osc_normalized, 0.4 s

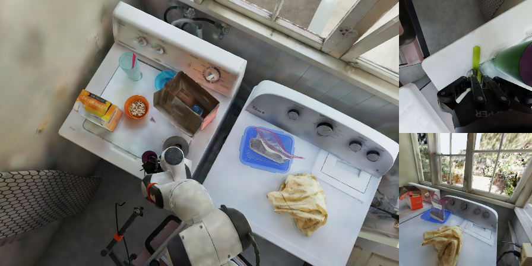R 460 -140 18, 7 18 -98, 97 -22 3, 11. Camera 279 -180 1375, 14 -14 -98, -71 -71 0

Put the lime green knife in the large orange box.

[-0.172, 0.017, 0.045, 0.003, 0.001, -0.126, 0.99]
